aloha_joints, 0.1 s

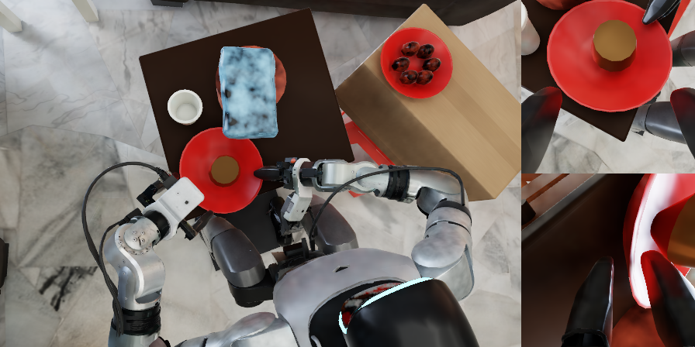R joints -28 -40 58 -16 -49 -5 38, 230 12 783, 30 64 -71, 25 66 71, 19. L joints -6 68 5 -28 -25 47 -67, 232 164 878, 25 -59 -76, -92 -39 0, 78. Camera 206 142 1615, 3 -15 -99, -34 -93 13
[-0.099, 1.192, 0.084, -0.489, -0.433, 0.825, -1.161, 0.99, -0.493, -0.706, 1.013, -0.279, -0.851, -0.085, 0.664, 0.25]

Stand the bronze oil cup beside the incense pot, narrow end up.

[-0.099, 1.192, 0.084, -0.489, -0.433, 0.825, -1.161, 1.00, -0.472, -0.846, 0.930, -0.393, -0.699, -0.133, 0.683, 0.26]
